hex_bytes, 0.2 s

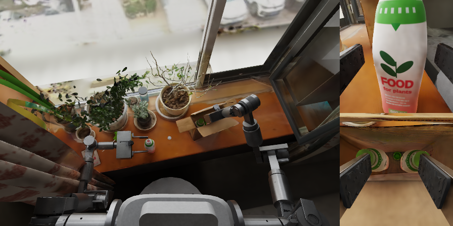R 257 1054 473, -13 93 35, 93 0 36, 52. L -136 1196 341, 99 10 7, 7 1 -100, 80. Camera 1309, 1 91 42, 100 -1 0

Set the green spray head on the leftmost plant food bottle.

7DA7FD6997FB7F580474792B803654800800800263
